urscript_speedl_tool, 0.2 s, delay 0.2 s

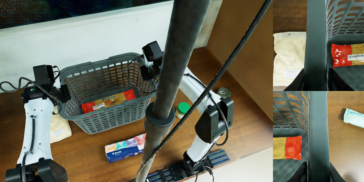R 59 629 572, -18 81 56, 95 1 30, 24. L -336 629 438, -18 82 55, 94 -1 33, 26. Camera 886, 0 80 60, 100 0 0

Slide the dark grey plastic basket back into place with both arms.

speedl(in_tool([0.001, -0.003, 0.000, 0.00, 0.00, 0.00]), a=5) # right
rq_move(211) # right
speedl(in_tool([0.001, 0.000, -0.002, 0.00, -0.01, -0.01]), a=5) # left
rq_move(207) # left
